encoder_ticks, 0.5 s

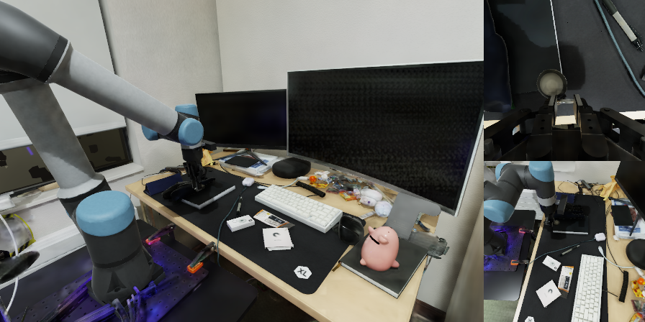R joints -194 -100 136 -126 -90 3, 366 50 117, 0 0 -100, -28 -96 0, 21. Camera -249 -547 506, 80 50 -34, 51 -86 -6
-155,915,3597,609,1026,2079,21

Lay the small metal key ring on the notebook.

-90,1043,3597,479,1026,2143,0
